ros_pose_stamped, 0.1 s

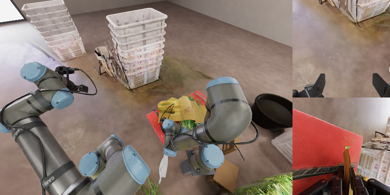R 350 -130 411, 67 39 -64, 47 44 76, 16. L 375 427 842, 48 2 -88, 2 -100 -2, 88. Camera -117 12 1357, 63 -1 -78, -5 -100 -3
right_pose: {position: {x: 0.3500, y: -0.1302, z: 0.4112}, orientation: {x: 0.393, y: 0.815, z: 0.352, w: 0.239}}
right_gripper: {position: 0.0155}
left_pose: {position: {x: 0.3753, y: 0.4271, z: 0.8420}, orientation: {x: -0.969, y: -0.006, z: -0.248, w: 0.010}}
left_gripper: {position: 0.0876}

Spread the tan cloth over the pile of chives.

right_pose: {position: {x: 0.3499, y: -0.1302, z: 0.4114}, orientation: {x: 0.393, y: 0.815, z: 0.351, w: 0.239}}
right_gripper: {position: 0.0003}
